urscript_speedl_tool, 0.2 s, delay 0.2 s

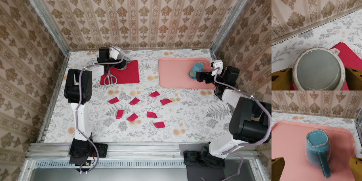R 404 712 536, -16 43 89, 98 0 18, 92. L -131 767 694, 43 53 73, 87 -1 -50, 71. Camera 851, -2 87 50, 100 2 0

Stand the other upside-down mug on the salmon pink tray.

speedl(in_tool([0.000, 0.000, 0.000, 0.00, 0.00, 0.00]), a=5) # right
rq_move(0) # right
speedl(in_tool([0.124, 0.072, -0.058, -0.06, 0.00, 0.05]), a=5) # left
rq_move(88) # left
